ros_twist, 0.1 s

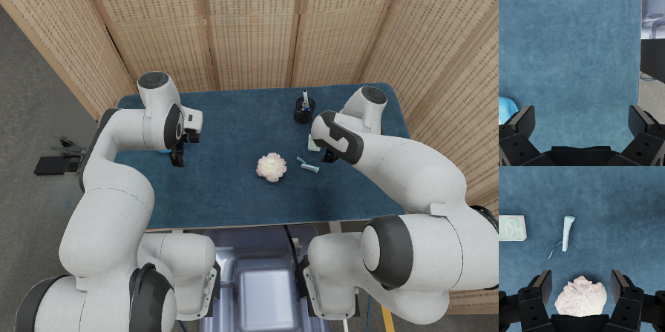R 383 -239 222, 6 16 -98, -99 14 -4, 55. L 332 249 310, 0 1 -100, -100 2 0, 85. Camera -148 20 1126, 46 1 -89, 0 -100 -2

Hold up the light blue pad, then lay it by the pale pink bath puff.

right_twist: {linear: {x: 0.065, y: 0.010, z: -0.235}, angular: {x: 0.34, y: -0.08, z: -0.26}}
right_gripper: {position: 0.041}
left_twist: {linear: {x: 0.000, y: 0.000, z: 0.000}, angular: {x: 0.00, y: 0.00, z: 0.00}}
left_gripper: {position: 0.085}
